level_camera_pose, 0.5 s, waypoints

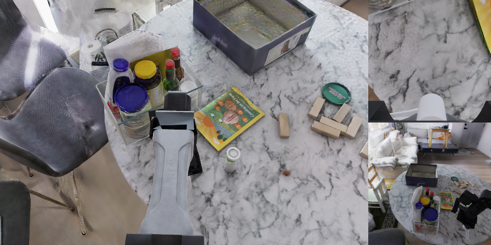R -9 705 277, 0 99 17, 98 -3 20, 41. Camera 769, 0 85 53, 100 0 0
R498676319500599517598497520041

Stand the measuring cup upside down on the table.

R498681317498599513598499520030
